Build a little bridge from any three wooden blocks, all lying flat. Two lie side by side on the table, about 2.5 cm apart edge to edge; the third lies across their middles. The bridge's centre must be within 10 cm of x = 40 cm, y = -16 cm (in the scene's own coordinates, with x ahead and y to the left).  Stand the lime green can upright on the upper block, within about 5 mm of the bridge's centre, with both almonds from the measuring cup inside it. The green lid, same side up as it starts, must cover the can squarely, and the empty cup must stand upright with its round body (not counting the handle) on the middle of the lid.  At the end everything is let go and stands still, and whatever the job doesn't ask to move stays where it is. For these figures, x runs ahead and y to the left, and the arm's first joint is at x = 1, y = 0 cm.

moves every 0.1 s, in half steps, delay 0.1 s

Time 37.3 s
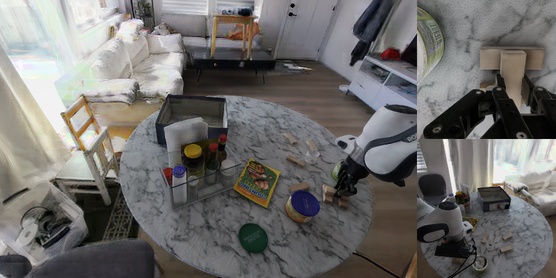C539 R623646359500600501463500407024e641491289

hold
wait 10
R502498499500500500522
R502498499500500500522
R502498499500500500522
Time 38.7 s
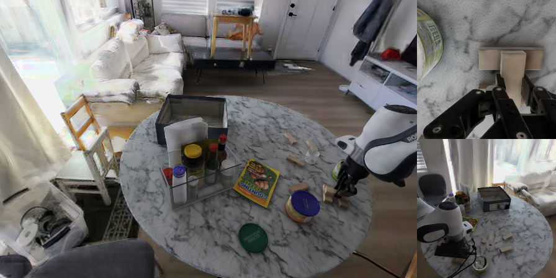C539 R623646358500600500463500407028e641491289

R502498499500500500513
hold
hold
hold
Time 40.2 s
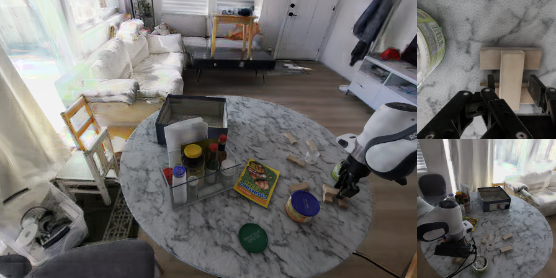C539 R624643359501600500463500407045e641490286

R520396527501516502500
R538406551501530504491
R553422568501540504491
R557464573499544504493
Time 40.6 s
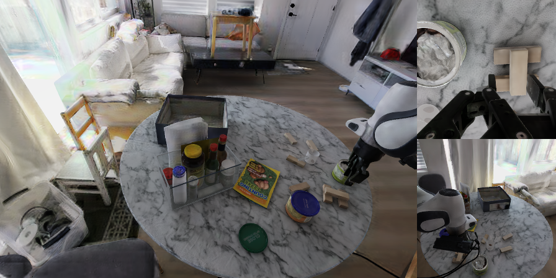C539 R629629364502600500455501411039e641486279

R555498574499546504500
R533524557498536507500
R515538544498526507500
R498538530498516507500
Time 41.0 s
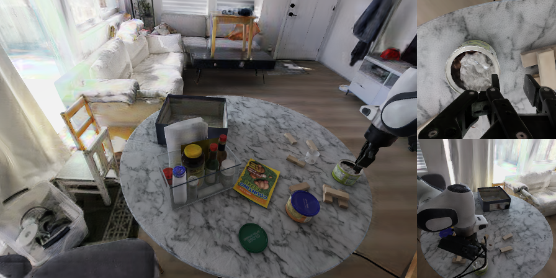C539 R639624372503600501438503421035e643486279

R490530522497510505500
R486522517499508504500
R487516514499506504500
R487514512499504504500
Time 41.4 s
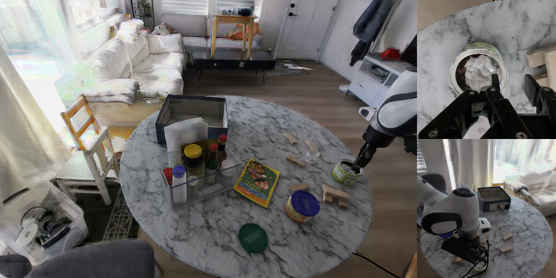C539 R640627374502600500435501424035e644488283

R486514510
R488514510
R488512508
R491508505
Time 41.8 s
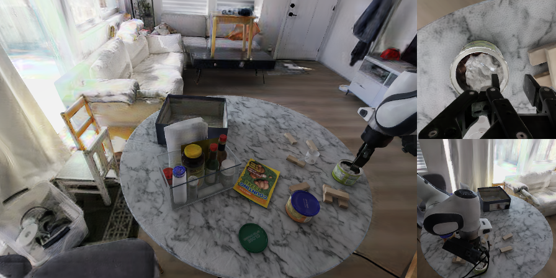C539 R639628375501600500434500425035e644488284

R492502502
R496500501
hold
hold
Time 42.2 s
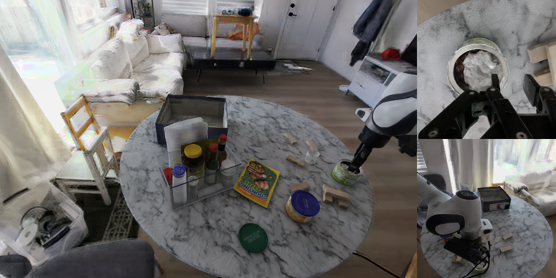C539 R638629375500600499433499425035e644489286

hold
R500506500
R500514500
R501532502
R501548502
R502552501
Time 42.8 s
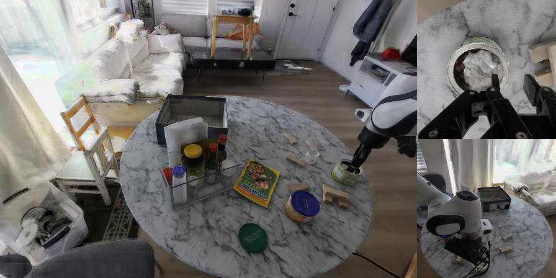C539 R638631376500600500433500425035e644490287

R502550501
R505532503
R506518505
R506506505
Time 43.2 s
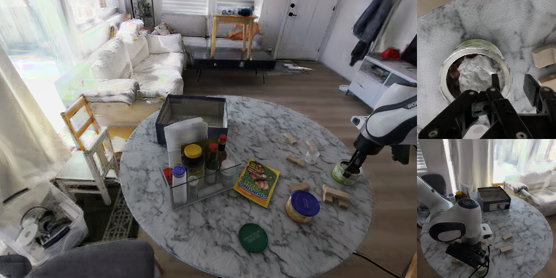C539 R637637375499600499433499426035e645492291

R506502505
R507502504
R507502502
R507502502501498498464
R507502502501498498464
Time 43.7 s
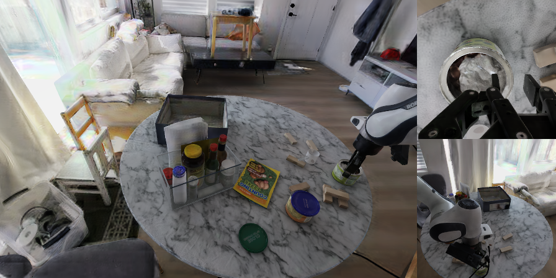C539 R637637376499600499433499426034e645492291

R506502500501498498468
R504502499499498498478
R502502499500500500488
R501502498500500500491
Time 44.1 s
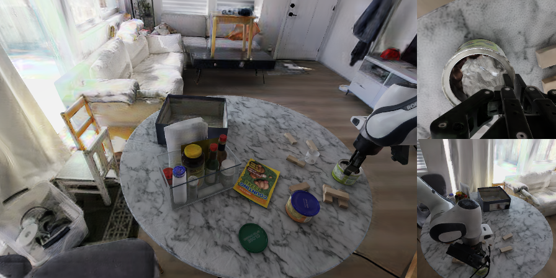C539 R638637376500600500434500425009e645492291

R501502498500500500491
R501502498500500500491
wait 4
R501496498
R501490498
R496470493500502500491
R490452488500504500491
R473424470500512500491
R455400453498520501491
R428394423498530501491
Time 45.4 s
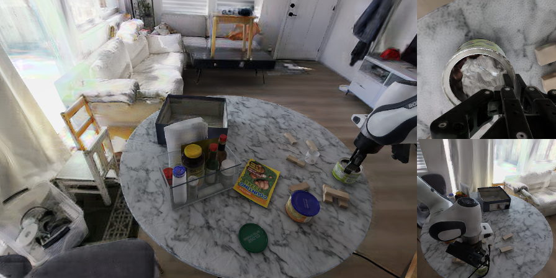C539 R637634376500600501432501427009e644491288

R406398400498536501491
R396428387499540502491
R397456382499542502491
R418488397497538503491
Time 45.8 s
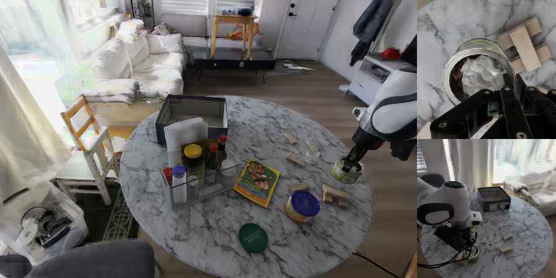C539 R625624366501600501421502438009e640485277

R439506418499532502491
R465512450501524504491
R481510470501516504491
R490500486501510504491
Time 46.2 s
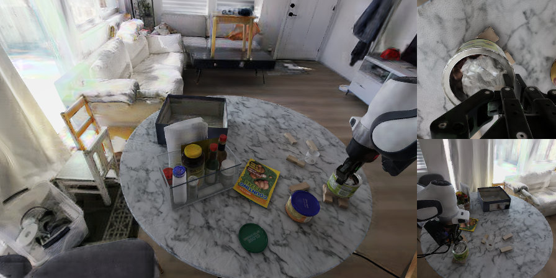C539 R616627355502600500414501449009e638483272

R490494493501506504491
R489490497501506504491
R489490497501506504491
R489490497501506504491
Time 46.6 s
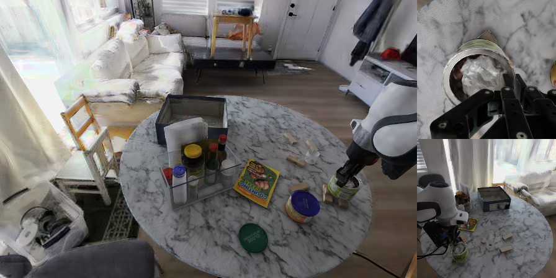C539 R616628354502600500413501450009e638483272

R491490496
R490490495
R493490496
R497490497
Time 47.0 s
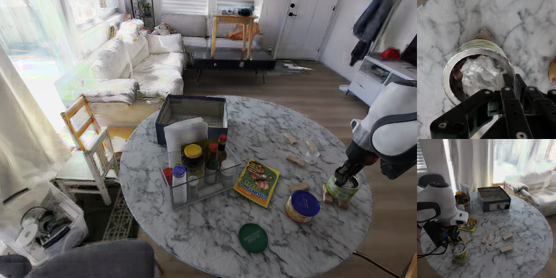C539 R615628354500600500412500452009e638483271

R501492498
R503494497
R505496496
R503498497
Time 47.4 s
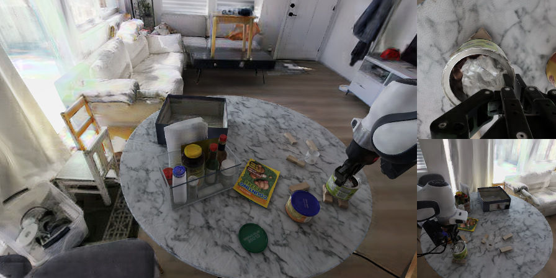C539 R614627354500600501412500453009e638483270

hold
hold
hold
hold
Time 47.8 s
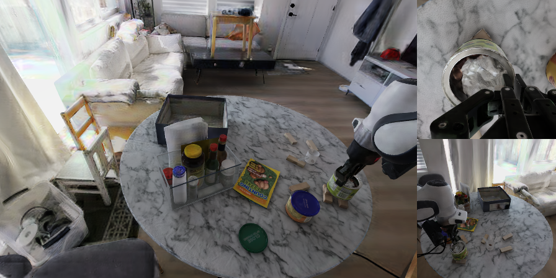C539 R615626354500600501412500453009e638483270

R500504500
R500506500
R500510500
R501514502
R501516502
R499516504
R499516504
R498514507
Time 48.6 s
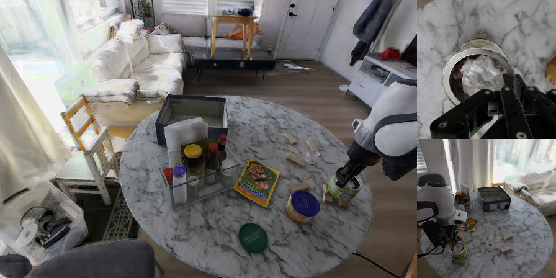C539 R615627353500600500412500453009e638483270

R498514507
R498514509
R498514509
R498512509
R498510507
R500504506
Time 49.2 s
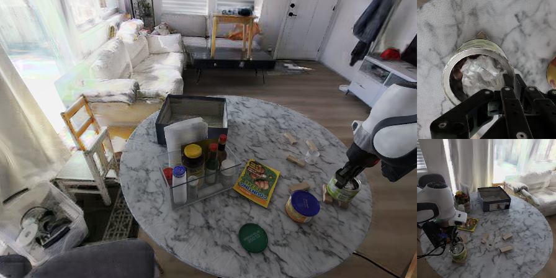C539 R615628353500600500412500453009e638483271

R500500506
R500498506
R502496506
R501498504
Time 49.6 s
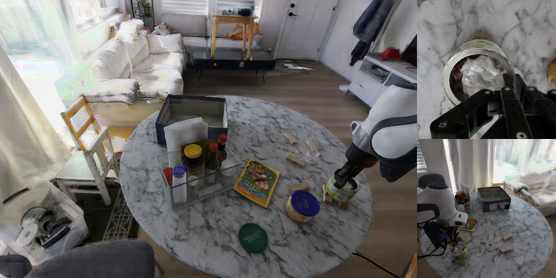C539 R614629354499600500412500453009e638484272

hold
hold
hold
hold
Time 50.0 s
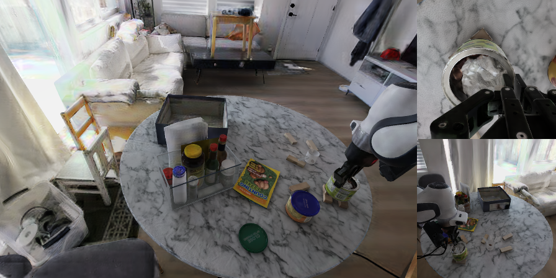C539 R614629354500600501412500453009e638484272

hold
hold
hold
R501500498498500501525
R501500498498500501525
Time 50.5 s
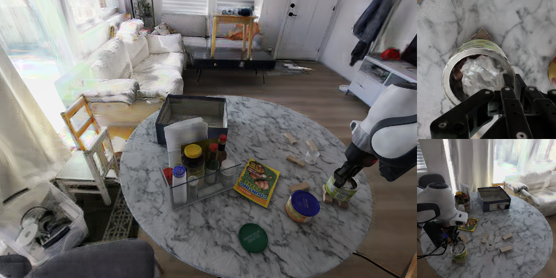C539 R614629354500600501412500453009e638484272

R501500498498500501523
R501500498498498501514
hold
hold
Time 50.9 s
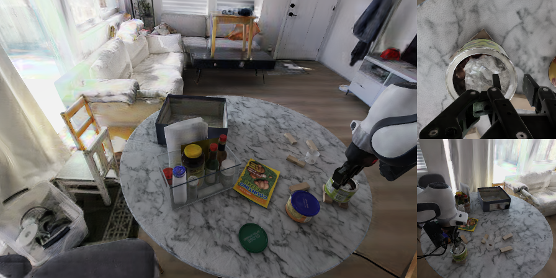C539 R615629354500600500412500453033e638484272

hold
hold
hold
hold
hold
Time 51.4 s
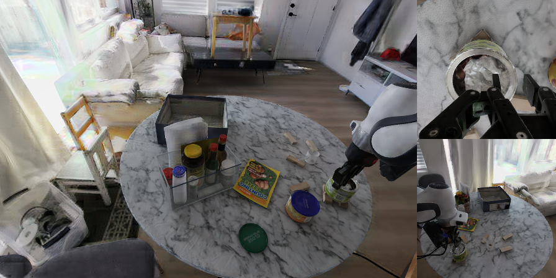C539 R615629354500600500412500452034e638484272

hold
R498492501
R498484499
R498466501
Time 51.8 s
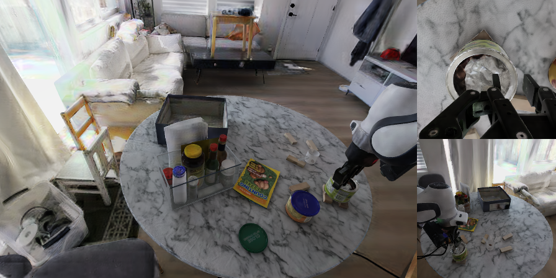C539 R615629354500600500413500452034e638484272

R498448501499500498500
R498436509500490494500
R497430518499482490500
R494444531497468482538
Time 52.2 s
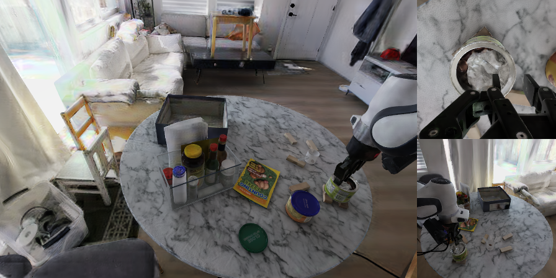C539 R615624355501600498414500450034e638483270

R493462542495456474538
R488482553494448471534
R484498561493444469525
R482510568490442467515
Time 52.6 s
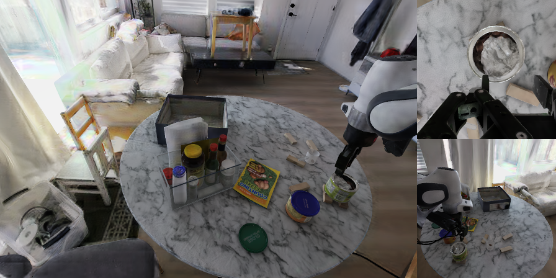C539 R615616361513599497427507432061e637483271

R481514572490442467506
R481514576490440465500
R479512577490440465500
R479510577490440467500
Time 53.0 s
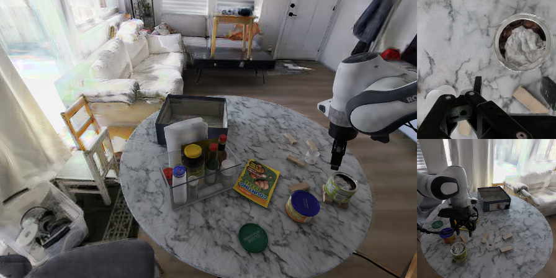C539 R614617370530595498452513413072e635487280

R477508578490440467500
R479508579492440467500
R479506579492440467500
R479514579492440467500
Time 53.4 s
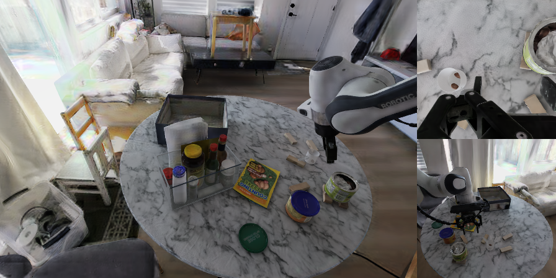C539 R613618380545589504483513402072e631493289

R479520579492440467500
R484540582492440467500
R489556582492440467500
R491566578493446469500
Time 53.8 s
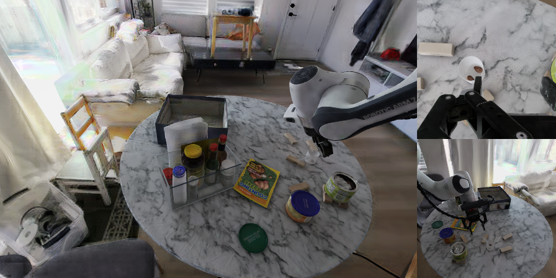C539 R612621390556582515515508401072e627499296

R492572573494450473500
R488558560496462480500
R485544548500470485500
R481524535502480493500
